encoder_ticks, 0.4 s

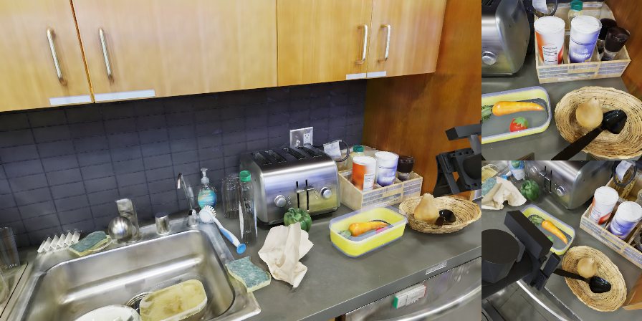R joints -19 90 65 -9 -10 -7, 428 -119 182, 82 -9 -56, -11 -99 1, 63. Camera -3 607 532, 89 -32 -33, -36 -93 -6
1836,3077,2790,1941,1935,1965,63

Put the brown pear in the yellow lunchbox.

1784,3206,2796,2073,1893,1949,62
